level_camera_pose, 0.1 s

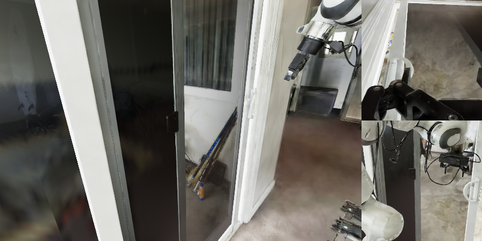R 458 108 755, -29 94 19, -67 -6 -74, 85. Camera 539, -1 35 94, 100 2 0
R614527439471594519433494426085

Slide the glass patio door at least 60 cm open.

R606537454470590532425499434085
